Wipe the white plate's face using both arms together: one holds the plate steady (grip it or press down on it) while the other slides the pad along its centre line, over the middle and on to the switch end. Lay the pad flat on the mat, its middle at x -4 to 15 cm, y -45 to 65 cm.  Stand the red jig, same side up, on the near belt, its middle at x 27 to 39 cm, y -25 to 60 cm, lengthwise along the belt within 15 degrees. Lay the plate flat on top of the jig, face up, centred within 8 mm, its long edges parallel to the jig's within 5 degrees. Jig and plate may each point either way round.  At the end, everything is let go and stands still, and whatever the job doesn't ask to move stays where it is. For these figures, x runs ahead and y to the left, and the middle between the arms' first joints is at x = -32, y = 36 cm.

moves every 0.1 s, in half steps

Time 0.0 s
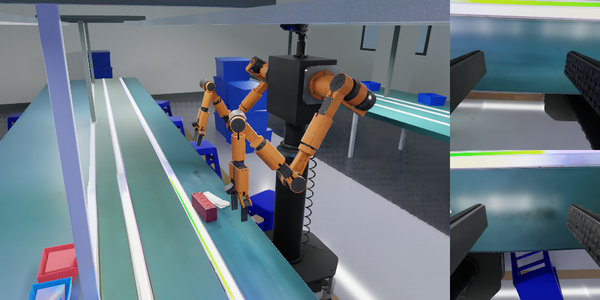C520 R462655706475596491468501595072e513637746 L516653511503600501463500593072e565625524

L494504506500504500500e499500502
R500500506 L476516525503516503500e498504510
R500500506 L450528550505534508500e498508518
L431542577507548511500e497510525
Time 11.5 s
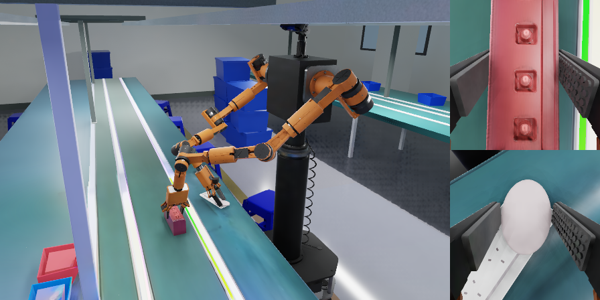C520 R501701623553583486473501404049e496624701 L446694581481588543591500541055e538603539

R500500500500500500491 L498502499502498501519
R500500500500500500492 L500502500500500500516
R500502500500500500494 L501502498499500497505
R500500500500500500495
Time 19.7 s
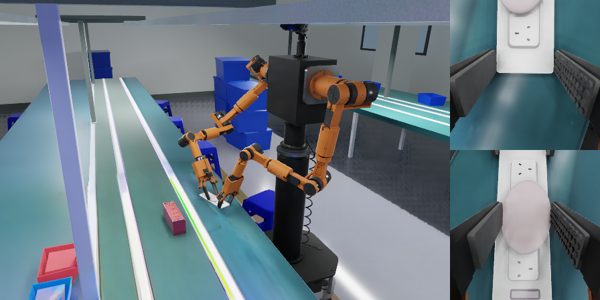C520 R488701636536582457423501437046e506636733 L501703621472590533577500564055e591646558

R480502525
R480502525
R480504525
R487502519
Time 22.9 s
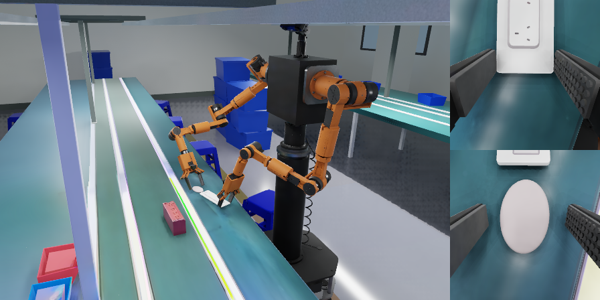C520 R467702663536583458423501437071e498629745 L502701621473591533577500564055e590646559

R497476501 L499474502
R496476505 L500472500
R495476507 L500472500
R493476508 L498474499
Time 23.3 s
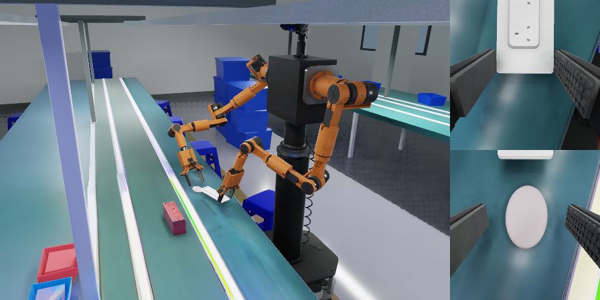C520 R466697664536583458423501437071e497628747 L501695621473591532577500564055e588645559

R492474510 L498474499
R492474510 L500472500
R493476508 L499472502
R494480506 L499478502
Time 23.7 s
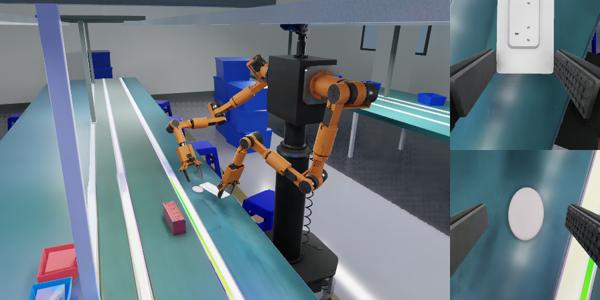C520 R465692666536583458423501437071e496627748 L501689621473591532577500564055e587645560

R497490503 L500490500
hold
hold
hold
L495502496498502499490e491498495
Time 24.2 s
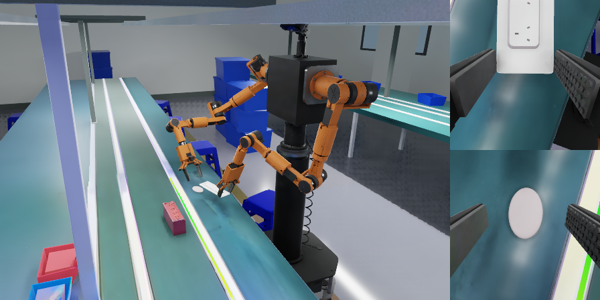C520 R465691666536583458423501437071e496626748 L501688621473591533577500564055e585644559

L481512482496510499490e470490478
L461522462492520497490e444478456
L440524438489524496490e420462439
L423514414489524496490e406444425
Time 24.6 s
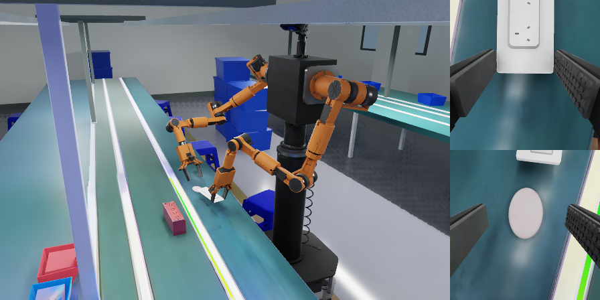C520 R465691666536583458423501437071e496626749 L492693612481593531586501551055e572637550

L409496394491522495490e399428416
L396474381496518494490e399410416
L389448379503512497490e405398416
L388424380508504501490e420394422
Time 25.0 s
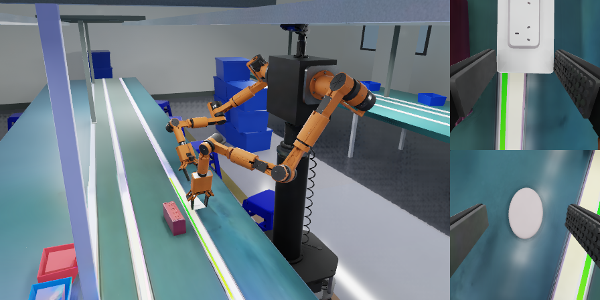C520 R465691666536583458423501437071e496626749 L470686587488594532592499539055e552619533

L397410392509500503490e435396434
L409406411511498506490e450406445
L430420434510496508490e468428459
L459448462506498506490e484458475
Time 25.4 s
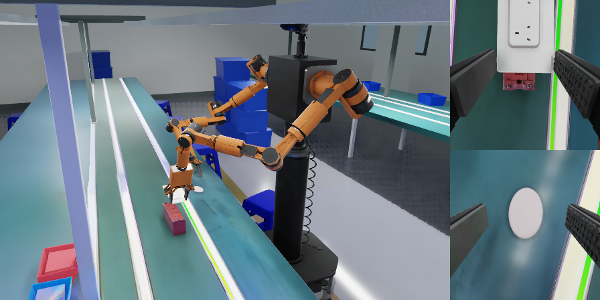C520 R465691666536583458423501437071e496626749 L453668570483591538592500540055e542601522

L483478488e495484492
L498496499
hold
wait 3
L501508496
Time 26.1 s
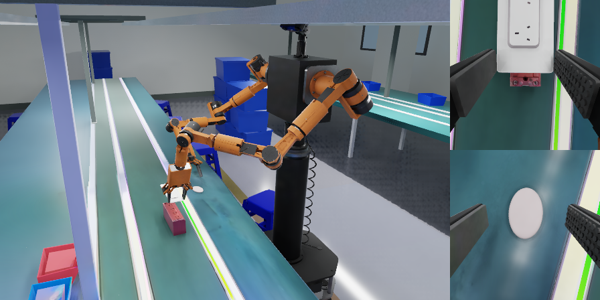C520 R465691666536583458423501437071e496626749 L452667569482591539592501540055e542600521

L502518494
L503522492
L503522492
L503524492
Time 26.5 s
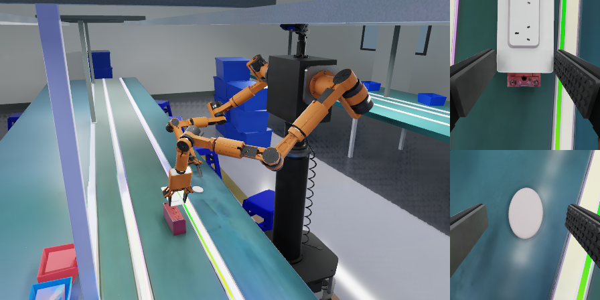C520 R465691666536583458423501437071e496626749 L452672568483590539592500540055e543601521

L503524492
L505524493
L505522493
L503522492
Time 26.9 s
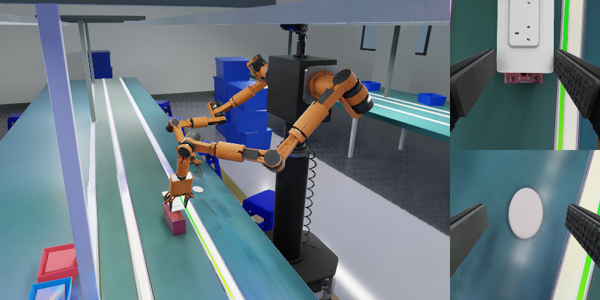C520 R465691666536583458423501437071e496626749 L453677567483590539592500540055e544603521

L503522492500498500490
L504524495
L505524493
L503522492
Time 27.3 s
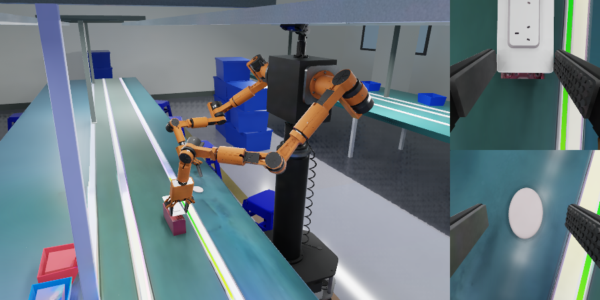C520 R465691666536583458423501437071e496626749 L454682565482590539591500541055e545605521

L503522492
L501520496
L501516498
L500510500
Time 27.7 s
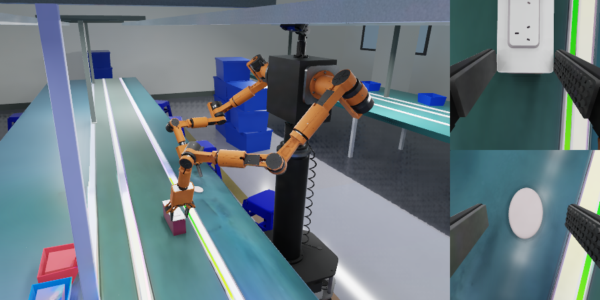C520 R465691666536583458423501437071e496626749 L454686563482591539591500541055e546606521

L500510500
L500506500500500500518
L500500500500498500518
L500500500500500500515
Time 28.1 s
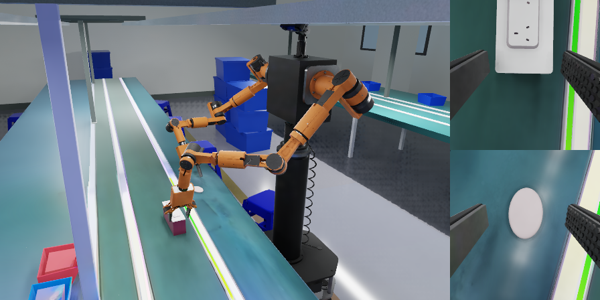C520 R465691666536583458423501437071e496626749 L454687563482590539591500541068e546606522

L500500500500500500505
L500490500
L500482500
L501480496
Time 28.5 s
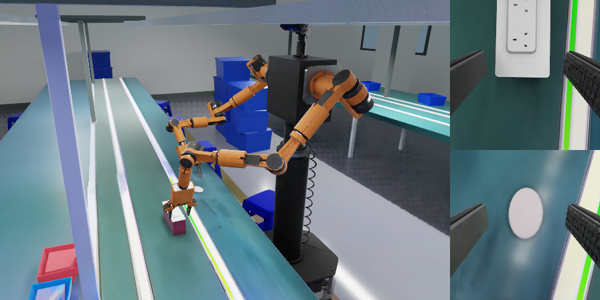C520 R465691666536583458423501437071e496626749 L454685564482590539591500541070e546606521

L505480493
L505480491
L504482489
L505482487
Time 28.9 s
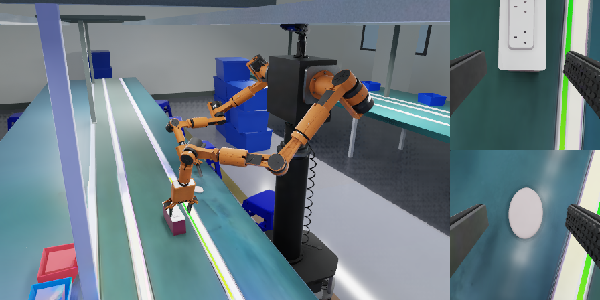C520 R465691666536583458423501437071e496626749 L455681562482590539591501541070e547606519

L505482487
L505482487
L505482487
L506482489
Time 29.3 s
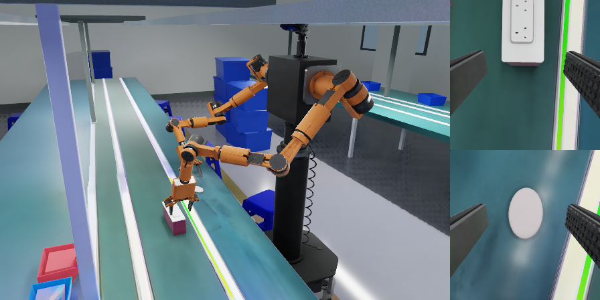C520 R465691666536583458423501437071e496626749 L457677560482590539591500541070e548605516

L506484489
L502490494
hold
hold
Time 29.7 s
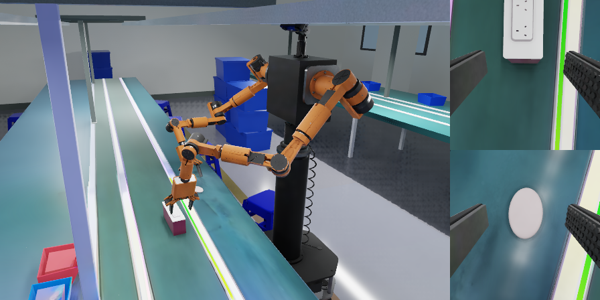C520 R465691666536583458423501437071e496626749 L457675558482590539591501541070e548604515

hold
hold
hold
hold
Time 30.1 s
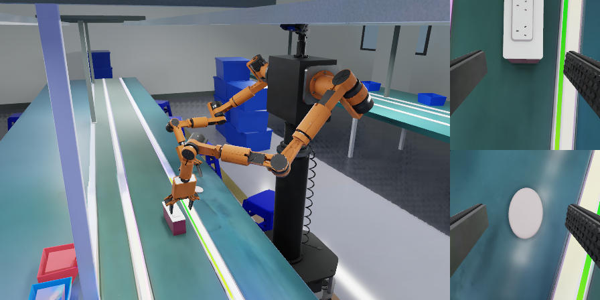C520 R465691666536583458423501437071e496626749 L457675558482590539591500541070e548604515

hold
hold
hold
hold
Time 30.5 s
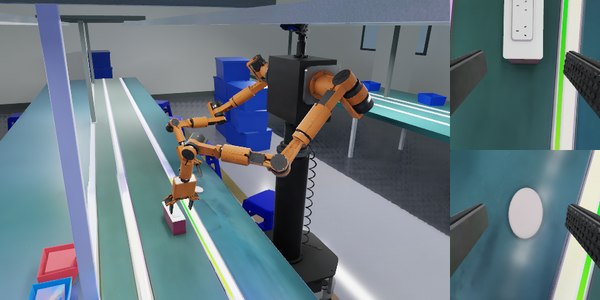C520 R465691666536583458423501437071e496626749 L457675558482590539591500541070e548604515

hold
hold
hold
hold
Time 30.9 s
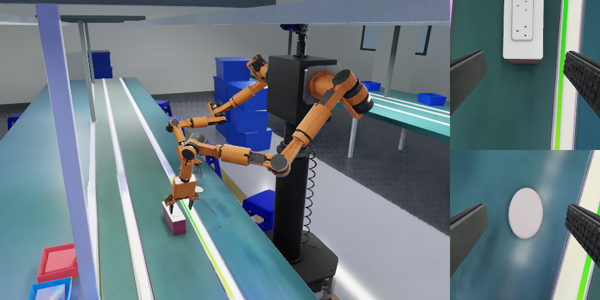C520 R465691666536583458423501437071e496626749 L457675558482590539591500541070e548604515

done
